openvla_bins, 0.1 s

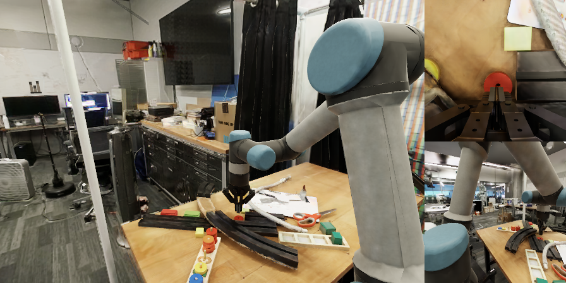R 102 258 858, 2 97 26, 98 3 -18, 1. Camera 524, -2 -97 -25

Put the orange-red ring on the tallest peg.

128 129 128 128 128 128 0
